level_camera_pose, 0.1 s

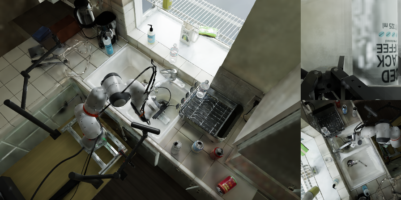R 88 1556 643, 44 90 -8, -70 29 -65, 75. Camera 1376, 0 89 45, 100 0 0
R522889411544590492430529435075

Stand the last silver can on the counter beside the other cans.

R522888410544589492430528434057
